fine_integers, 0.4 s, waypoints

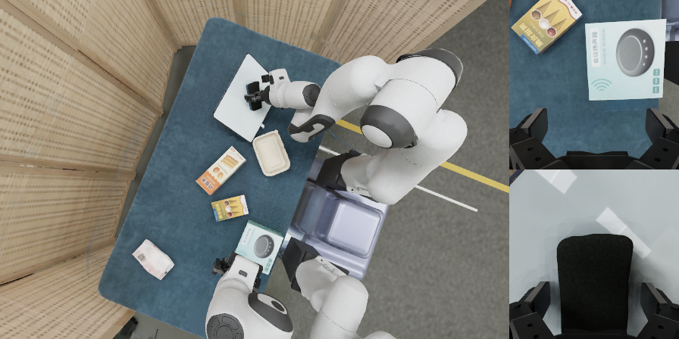R 549 -354 107, 62 -4 -78, -58 -69 -43, 77. L 335 247 322, 0 -2 -100, -100 2 0, 85. Camera 401 -17 1098, 2 -5 -100, -91 -41 0
54911,-35395,10720,-25413,11059,-9089,7702,33485,24657,32160,21917,-22328,183,8495

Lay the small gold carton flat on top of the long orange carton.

51730,-35308,17445,-25328,11078,-9191,7718,33482,24657,32158,21917,-22327,182,8494
